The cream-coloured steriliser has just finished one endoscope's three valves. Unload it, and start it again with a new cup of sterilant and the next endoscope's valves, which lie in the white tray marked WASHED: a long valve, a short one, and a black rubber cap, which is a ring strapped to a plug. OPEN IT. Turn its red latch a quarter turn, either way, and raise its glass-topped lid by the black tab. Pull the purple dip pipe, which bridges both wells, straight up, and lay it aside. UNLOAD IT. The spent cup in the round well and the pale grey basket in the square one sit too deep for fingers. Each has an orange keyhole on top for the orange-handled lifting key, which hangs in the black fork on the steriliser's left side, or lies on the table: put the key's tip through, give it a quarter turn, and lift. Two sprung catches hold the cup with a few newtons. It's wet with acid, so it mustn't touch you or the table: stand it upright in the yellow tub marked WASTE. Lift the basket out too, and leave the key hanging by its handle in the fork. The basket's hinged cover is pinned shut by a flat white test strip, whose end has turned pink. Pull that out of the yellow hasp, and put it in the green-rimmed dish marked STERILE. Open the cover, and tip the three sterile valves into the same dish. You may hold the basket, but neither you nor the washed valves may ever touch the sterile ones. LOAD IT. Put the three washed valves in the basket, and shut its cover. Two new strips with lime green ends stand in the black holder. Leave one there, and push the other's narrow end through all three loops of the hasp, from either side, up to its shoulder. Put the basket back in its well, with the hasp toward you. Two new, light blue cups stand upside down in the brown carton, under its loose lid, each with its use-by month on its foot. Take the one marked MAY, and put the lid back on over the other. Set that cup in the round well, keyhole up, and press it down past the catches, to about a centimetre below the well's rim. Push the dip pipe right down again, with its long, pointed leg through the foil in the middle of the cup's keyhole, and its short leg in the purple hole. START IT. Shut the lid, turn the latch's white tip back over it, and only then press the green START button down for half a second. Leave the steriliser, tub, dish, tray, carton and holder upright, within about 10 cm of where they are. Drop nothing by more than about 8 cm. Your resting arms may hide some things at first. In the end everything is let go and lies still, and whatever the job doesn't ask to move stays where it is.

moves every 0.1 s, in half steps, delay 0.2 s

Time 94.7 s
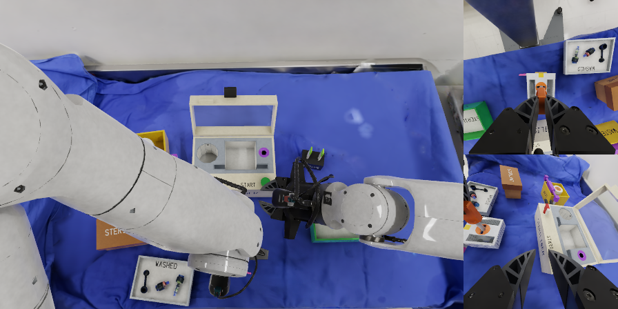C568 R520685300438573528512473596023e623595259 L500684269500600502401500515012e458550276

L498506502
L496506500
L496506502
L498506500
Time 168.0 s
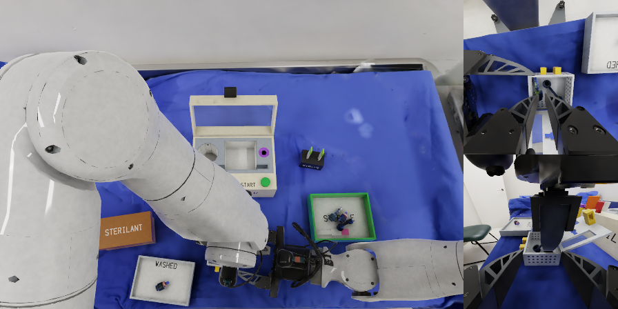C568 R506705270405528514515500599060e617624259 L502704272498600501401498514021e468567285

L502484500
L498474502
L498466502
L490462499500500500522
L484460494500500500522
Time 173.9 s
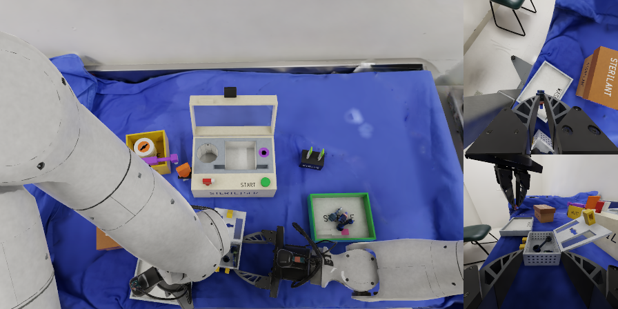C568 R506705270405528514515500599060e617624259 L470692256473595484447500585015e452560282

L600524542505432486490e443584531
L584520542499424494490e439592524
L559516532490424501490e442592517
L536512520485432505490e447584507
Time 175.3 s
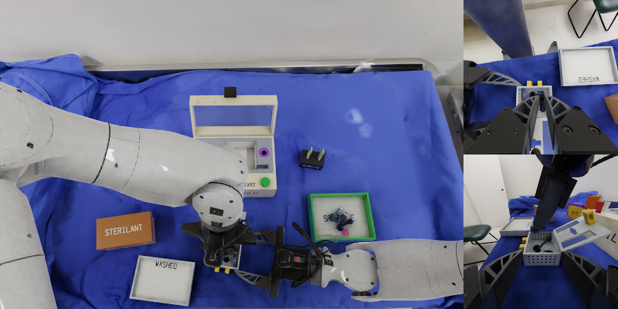C568 R506705270405528514515500599060e617624259 L494698268495594466401499514015e434588288

L498524498
L498522498
L498520498
L498514500
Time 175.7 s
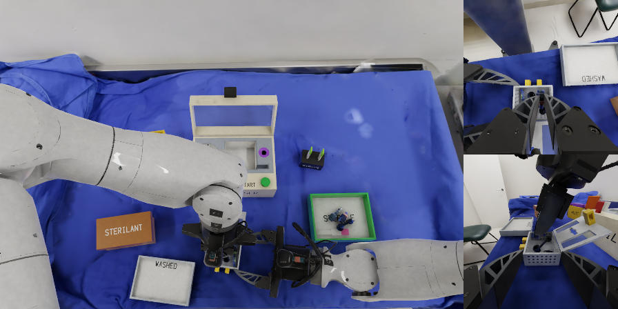C568 R506705270405528514515500599060e617624259 L494702268495594466401500514015e435591289

L500510500
L500508500
L498506500502502500514
L498504500502500500506
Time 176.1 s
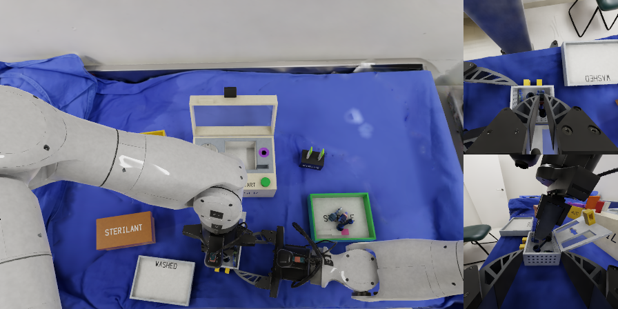C568 R506705270405528514515500599060e617624259 L494704268495594466401500514015e436592289

hold
hold
hold
hold
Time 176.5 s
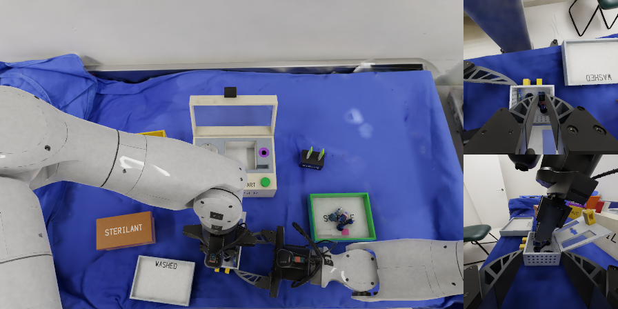C568 R506705270405528514515500599060e617624259 L494705269495594467401499514021e436592289

hold
L500486500
L500472500
L502464504500500500480
L502464504500500500480
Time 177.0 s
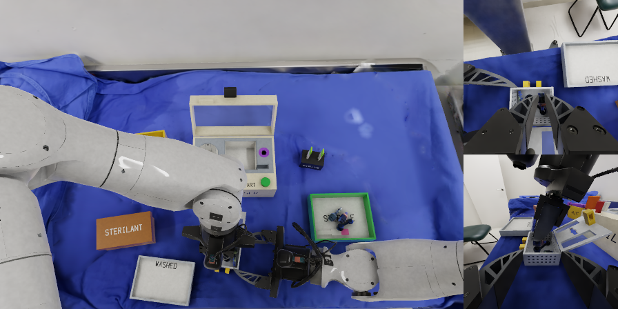C568 R506705270405528514515500599060e617624259 L494702268494594466401499514021e435591289

L502478504500500498492
L502490504
L500496502
L502498502
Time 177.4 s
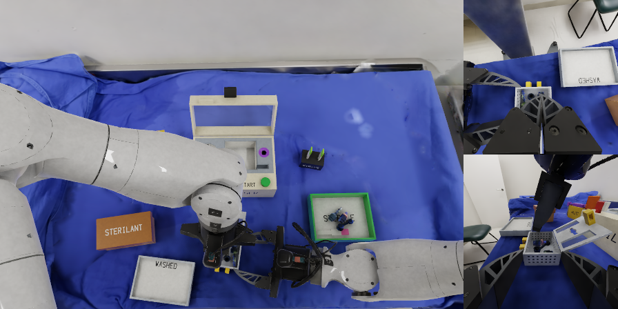C568 R506705270405528514515500599060e617624259 L494698268495594466401500514000e434588288

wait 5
L502500504502500498500e494500497
L503500508503498488500e473504489
L505500515502496476500e440510476
L500498520505492466500e413518460
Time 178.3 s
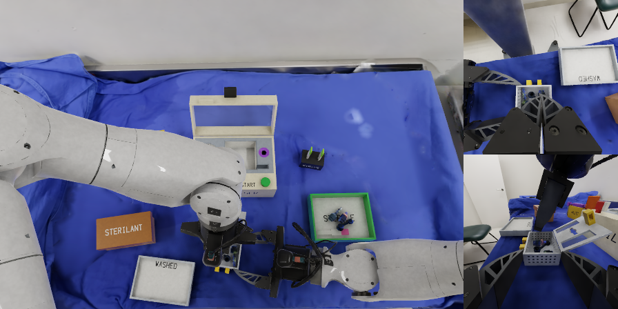C568 R506705270405528514515500599060e617624259 L495698269499595468401503514000e430589286

L498492522506490460500e397522442
L492484517508490457500e391524425
L489478515510488457500e392524409
L481472506510488461500e400524396
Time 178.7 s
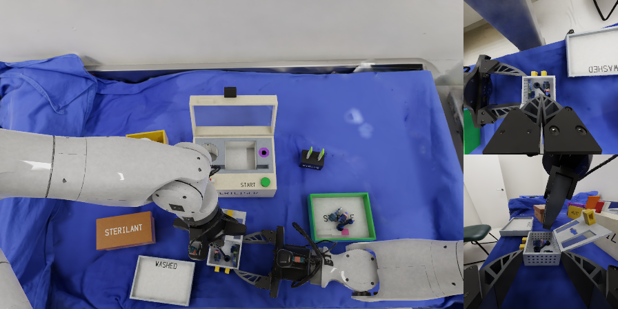C568 R506705270405528514515500599060e617624259 L495696275527593474405530511000e413592275

L476470504509488465500e412524391
L474470498509490469500e428518391
L475474494510492475500e447514402
L479480492508494483500e463508422
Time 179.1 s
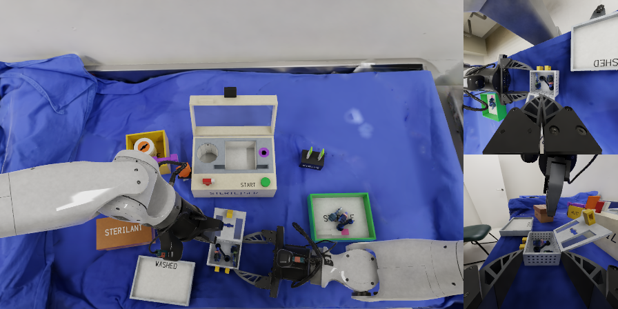C568 R506705270405528514515500599060e617624259 L491690276552584483416554510000e396596257

L487488491503496490500e481506452
L494496495e492502479
hold
hold
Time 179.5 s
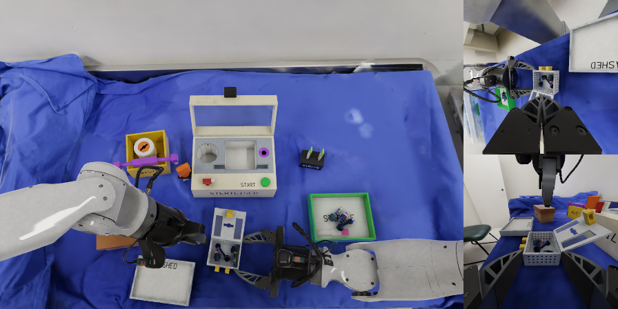C568 R506705270405528514515500599060e617624259 L489687275559580487421560509000e390597245

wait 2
L499504508e502502504
L497514534501498494500e507504515
L494526564503498488500e511508529
L487536577503498486500e517512536
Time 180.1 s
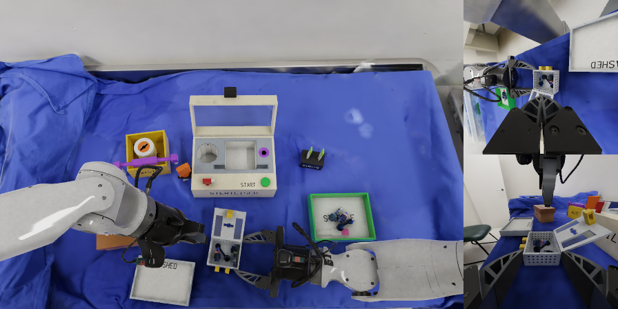C568 R506705270405528514515500599060e617624259 L489688278561578488422562509000e391598247

L485536575503498486500e518516538
L484530561503500490500e517514532
L490520537501500494500e512510523
L496510516e507506511
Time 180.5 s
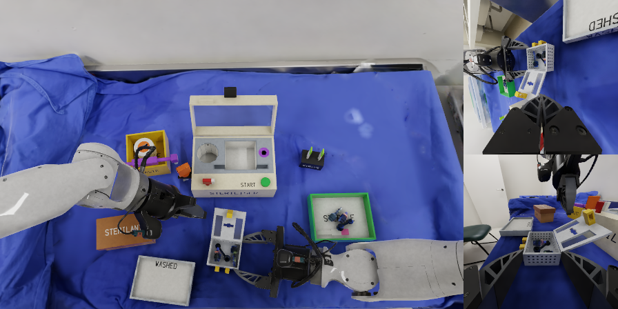C568 R506705270405528514515500599060e617624259 L486694292569572490429570511000e393600252

L500504502
hold
hold
hold
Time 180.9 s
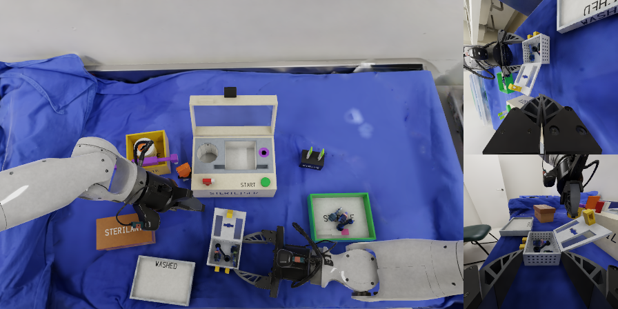C568 R506705270405528514515500599060e617624259 L486695294570571490430570510000e394601255

L508504499
L516506498
L524508496
L529508495
L529510493
L521510494
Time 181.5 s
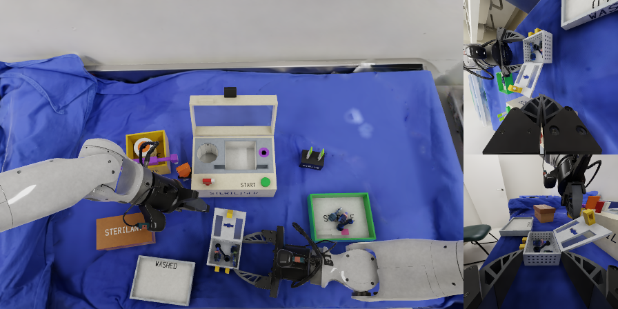C568 R506705270405528514515500599060e617624259 L490696294570571491430570510000e396602257

L515510495
L508508499
L506506501
L503492494
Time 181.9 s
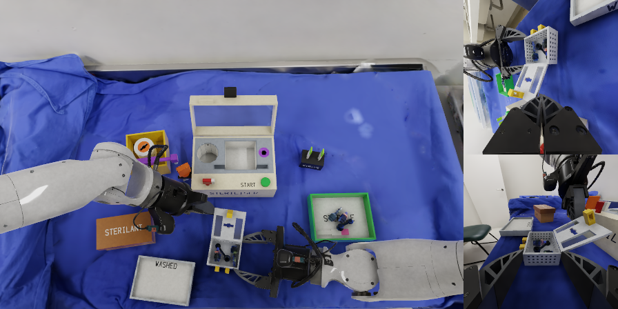C568 R506705270405528514515500599060e617624259 L493698293570571490430570511000e397603258

L499478486
L496468478
L497466470
L497470464
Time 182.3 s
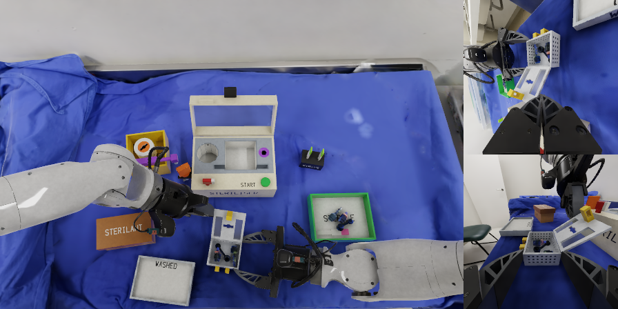C568 R506705270405528514515500599060e617624259 L493695290569571490429570511000e395602256

L498472462
L499480466
L499486470
L499488472
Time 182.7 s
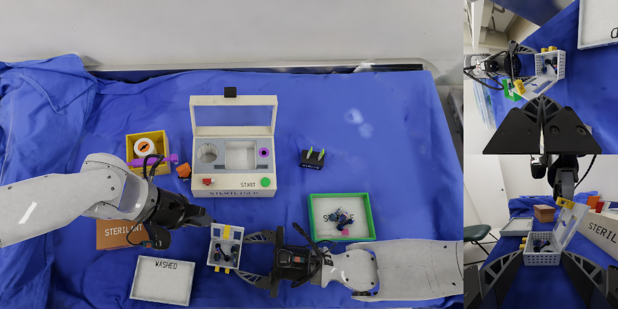C568 R506705270405528514515500599060e617624259 L493690283570571490430570511000e392600250

L498492482
L498498482
L498502476
L499500470
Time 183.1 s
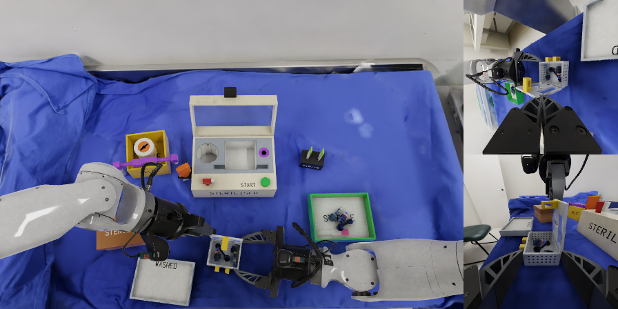C568 R506705270405528514515500599060e617624259 L493688279570571490430570511000e390600246

L498500480
L498508480
L496514476
L497514470
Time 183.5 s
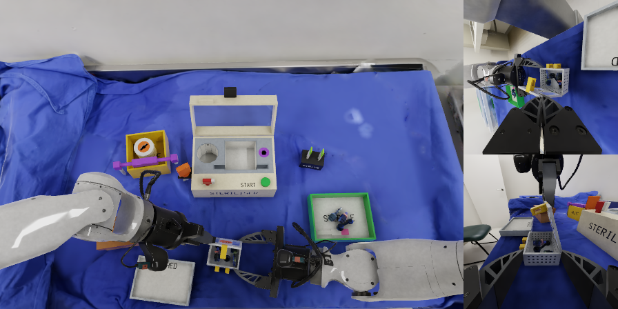C568 R506705270405528514515500599060e617624259 L492688275570571491430570511000e389600243

L498508480
L498512482
L498520482
L496524478
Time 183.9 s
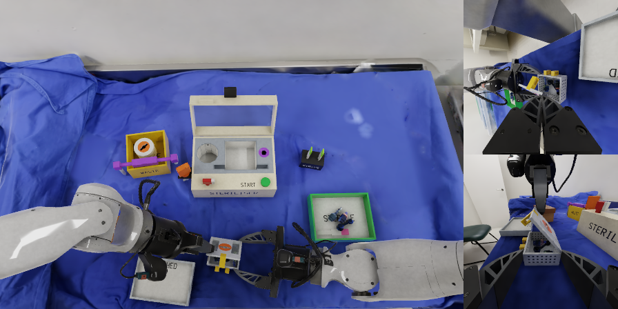C568 R506705270405528514515500599060e617624259 L492691270570571491430570511000e389601241

L498516484
L497518488
L497522490
L497524488
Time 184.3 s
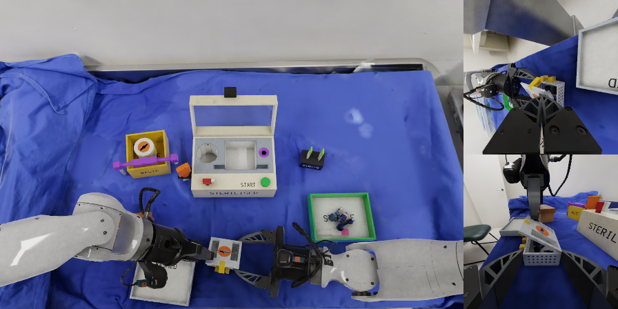C568 R506705270405528514515500599060e617624259 L492694268570571491430570511000e389602241

L499518490
L499518492
L499518494
L498518496
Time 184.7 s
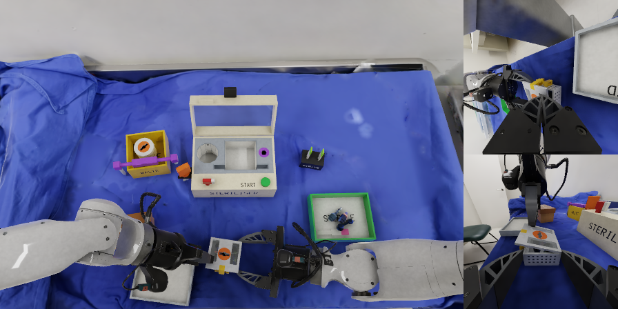C568 R506705270405528514515500599060e617624259 L492698266570571491430570511000e389603242

L498514496
L498510496
L498506496
L498504498
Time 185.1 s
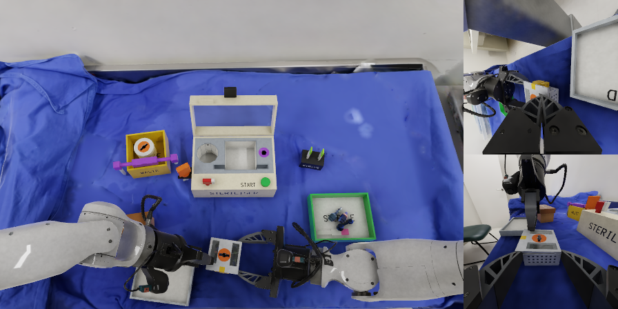C568 R506705270405528514515500599060e617624259 L491700265570571490430570511000e390603243

L498490500
L498476500
L500468502500500500524
L502468504500500498524
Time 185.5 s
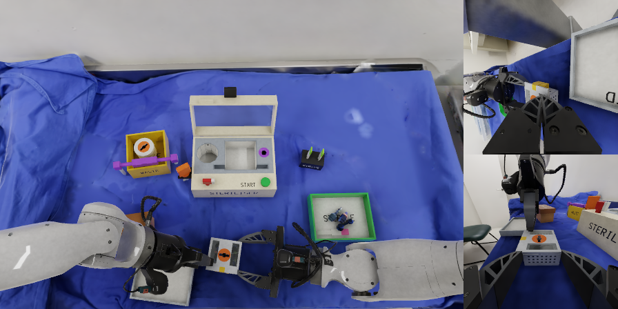C568 R506705270405528514515500599060e617624259 L491698265570571490430570510000e389603242

L502480504502498498517
L500494504
hold
hold
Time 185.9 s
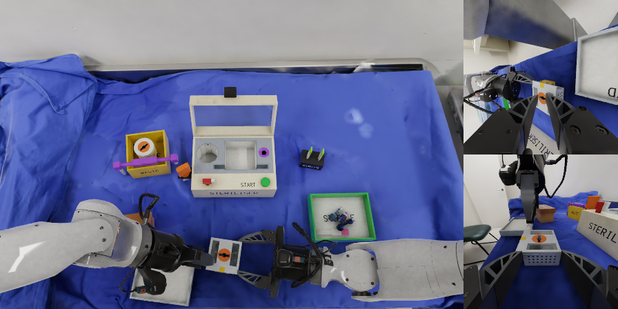C568 R506705270405528514515500599060e617624259 L492694265570570490430571510024e388602239

hold
L501500508502500502500e501500506
L510500525507502507500e508500523
L523494548515504511500e516498546
L538488566523504514500e524496567
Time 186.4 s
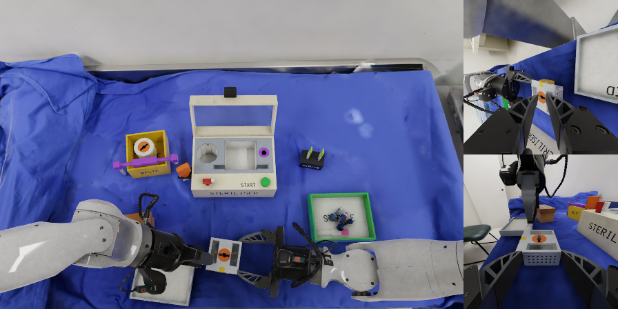C568 R506705270405528514515500599060e617624259 L492695267568573492428569512024e389601242

L551480577527504517500e535492580
L559470580528506519500e545488591
L567460577530504521500e555484594
L570452565530502521500e565478593
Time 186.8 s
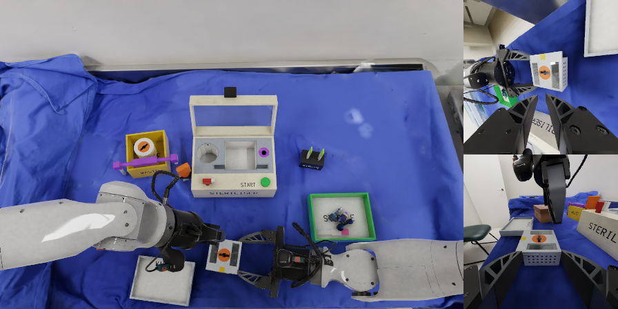C568 R506705270405528514515500599060e617624259 L500692283558581505420555524024e396600256

L570448549526502521500e574474589
L565448534524502520500e579470580
L559450518520502518500e578470568
L548454503516500518500e573470555
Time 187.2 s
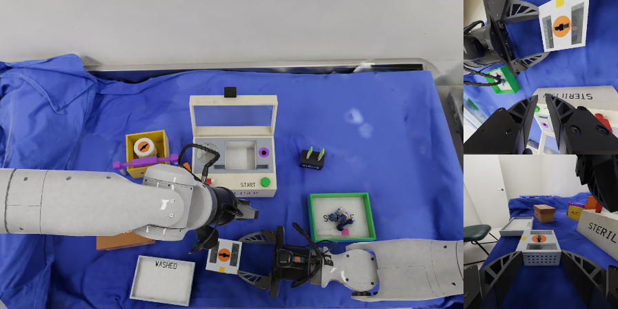C568 R506705270405528514515500599060e617624259 L513682296542588524411534531024e411595274

L536462497515500515500e566474543
L527472491509502511500e551480529
L515484491505500507500e531486517
L508492497e513494507
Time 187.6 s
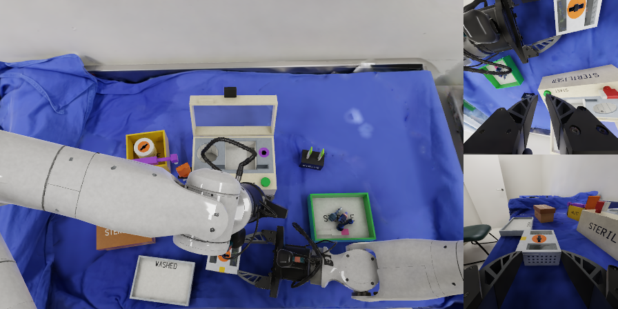C568 R506705270405528514515500599060e617624259 L519676296533589531408523533024e421591282

L504498496
hold
hold
hold
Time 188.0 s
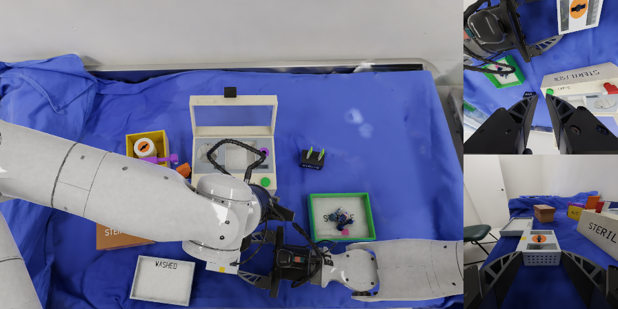C568 R506705270405528514515500599060e617624259 L520675295532589533408521533024e425590284

L503504506e506502503
L510514525504496504500e525504512
L521528548511492509500e554510525
L534540566517490512500e579518534
L547544573521488512500e597522533
L559544574523488512500e612526529
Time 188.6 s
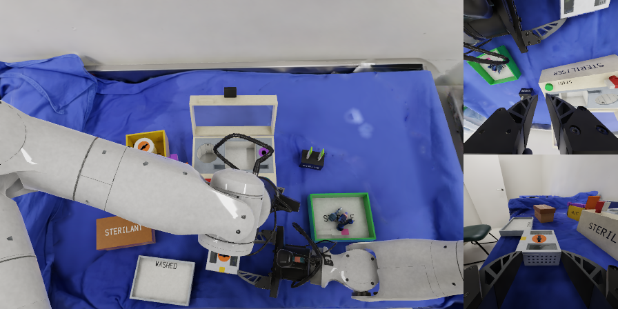C568 R506705270405528514515500599060e617624259 L523679305526587541405514529024e434592288

L570538565525490510500e621528520
L575528555527490507500e620530510
L576520542526492504500e613528499
L572512529522494502500e597524491
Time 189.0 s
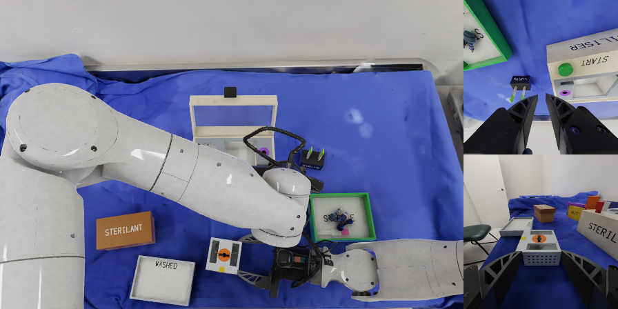C568 R506705270405528514515500599060e617624259 L536686320515579559402503521024e455597292

L559504518518496502500e575520489
L537502508512498501500e547512490
L516502502e520506496
hold
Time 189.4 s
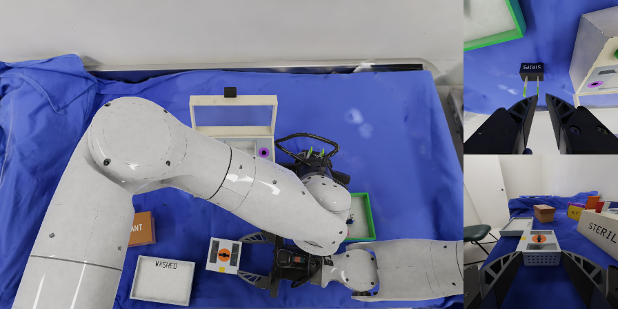C568 R506705270405528514515500599060e617624259 L548687325512571569401500517024e471601291

hold
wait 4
R502488500
R502476500
R500464498
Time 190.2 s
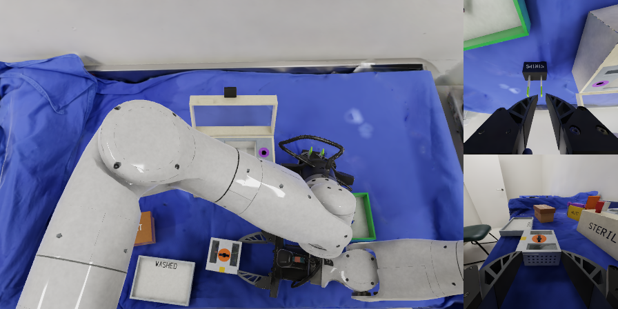C568 R506705270405528514515500599060e617623259 L548687325512571570401500517024e472601291

R494456495
R494470495
R494482495
R494488495
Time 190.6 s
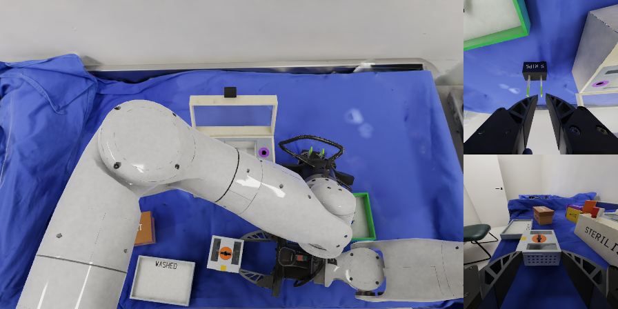C568 R507701271405529515515499599060e619620258 L548687325512571570401500517024e472601291

R494488495
R494490495
R494490495
R496492498
R498494498
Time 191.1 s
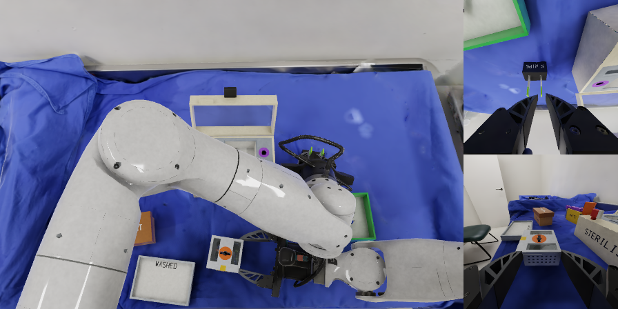C568 R506700270405529514515500599060e619620257 L548687325512571570401500517024e472601291

hold
hold
hold
hold
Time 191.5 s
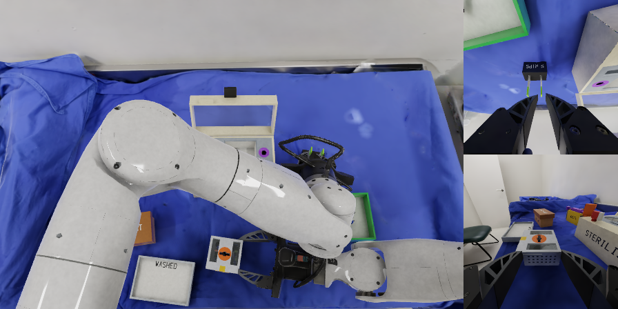C568 R506699270405528514515500599060e619620257 L548687325512571570401500517024e473602291

L501508506
L503514512
L504518517498500500494
L504520518498500500494
L504522520
L503514510
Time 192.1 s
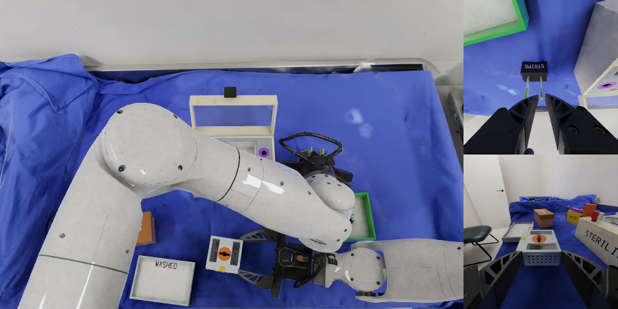C568 R506699270405528514515500599060e619620257 L549690328512571570401500517019e473603290

L501510506
L503510506
L503510508
L504506504
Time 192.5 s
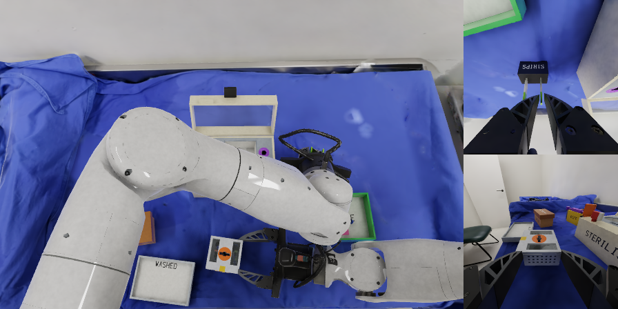C568 R506699270405528514515500599060e619620257 L549692331511571569401499517019e473605290

L502502502500500498482
L502502500500500498482
L502500500500500500494
hold
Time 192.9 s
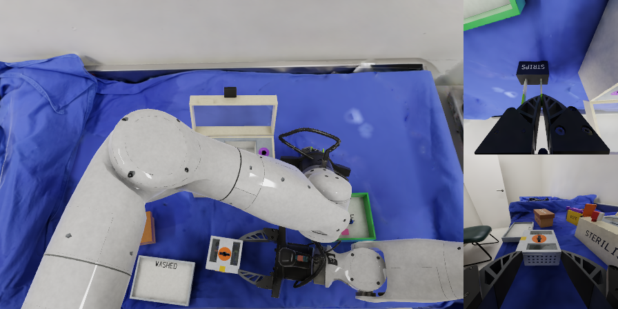C568 R506699270405528514515500599060e619620257 L549693331512571570401500517002e474606290

hold
hold
L500486500
L500470500
L500444500e483476506
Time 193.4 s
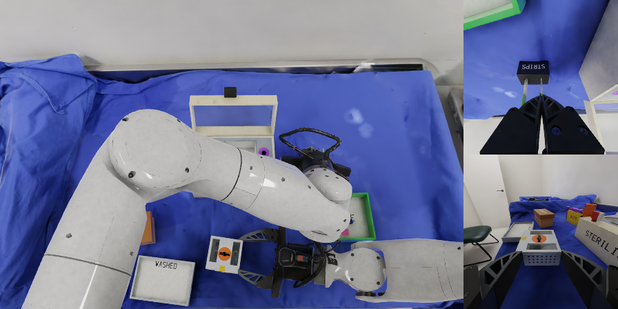C568 R506699270405528514515500599060e619620257 L549693331512571569401500517002e473605290

L500430500e479466506
L492434495
L483440490
L483456490
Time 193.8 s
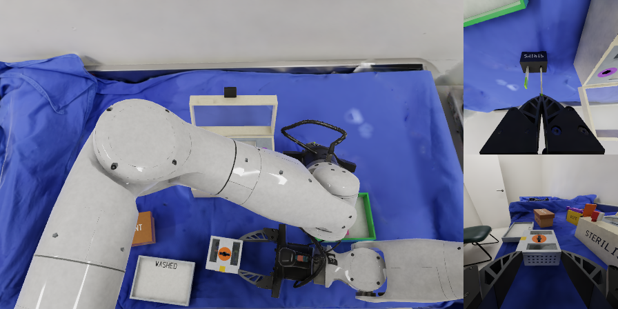C568 R506699270405528514515500599060e619620257 L549682330512571569401499517002e470600291

L488466495
L494482497e498472500
L498490500e502480498
L502494502
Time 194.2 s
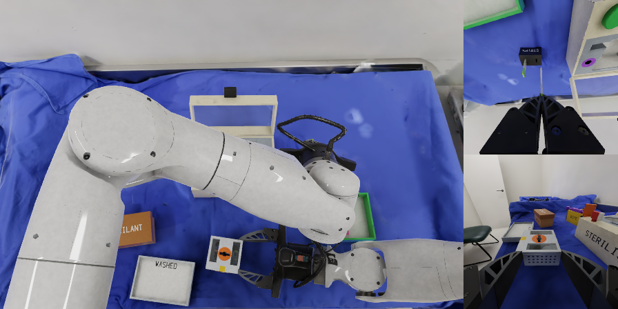C568 R506699270405528514515500599060e619620257 L546676328512572569401500516002e467595292

hold
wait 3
L496498502e498496500
L484498502496496502499e492490501
L464498501489490505499e486480501
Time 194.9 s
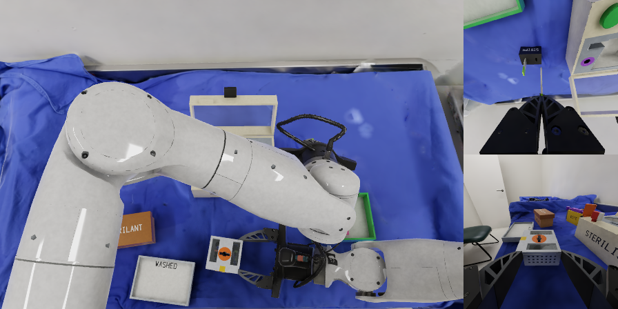C568 R506699270405528514515500599060e619620257 L546675329512571570401500517002e467592292

L450494501485486507499e482470500
L440488498483482508499e476462498
L432482495481480508499e472456497
L429476487477478508499e469448493
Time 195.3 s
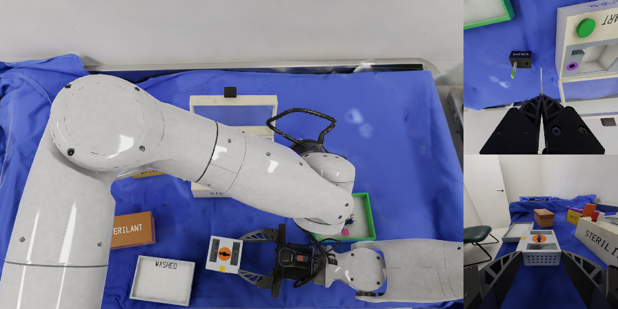C568 R506699270405528514515500599060e619620257 L536675328501578562400496508002e464587291

L426468479475476508499e465444491
L430460471474476503499e463442486
L437456462472476501499e462440482
L446452457472476499499e464440478
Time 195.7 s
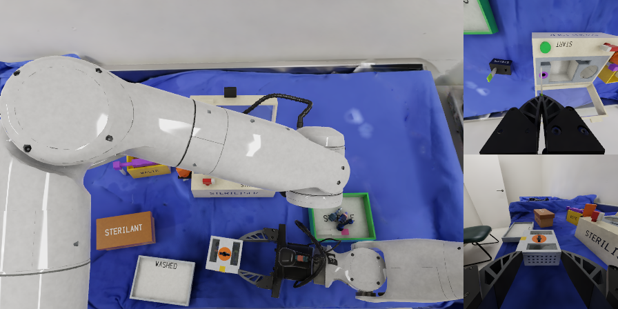C568 R506699270405528514515500599060e619620257 L521670322488589544401490492002e458577290

L457448450472478499499e466444477
L465446446472480497499e466448475
L475446445475482494499e466452473
L481448448478484494499e468456473
